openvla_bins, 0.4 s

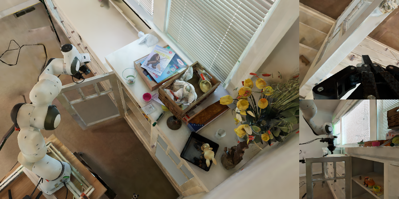R -468 -194 1564, 6 32 94, -89 -42 20, 0. Camera 1245, 0 -45 -89

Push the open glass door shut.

128 138 151 128 128 128 0
